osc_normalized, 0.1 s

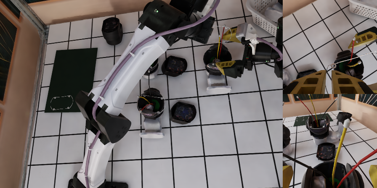R 425 -82 141, 20 96 -19, 98 -21 -3, 91. L 448 -17 236, 52 -25 -82, -44 -90 0, 4. Camera -10 -20 877, 36 22 -91, 8 -98 -20

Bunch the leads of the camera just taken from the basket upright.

[0.005, 0.019, 0.002, 0.001, -0.005, 0.009, -0.98, 0.000, 0.000, 0.000, 0.000, 0.000, 0.000, 1.00]
